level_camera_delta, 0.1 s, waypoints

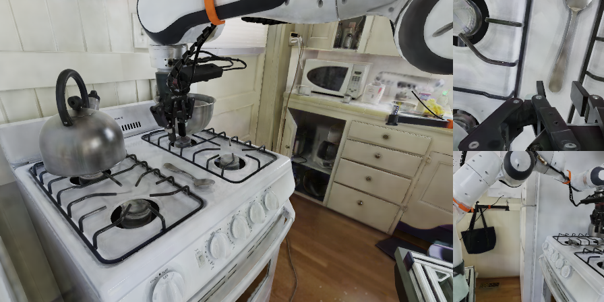R -122 229 582, 4 100 0, -52 3 -85, 34. Camera 330, 2 42 91, 100 -4 0

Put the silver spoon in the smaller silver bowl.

R510497477494514497499
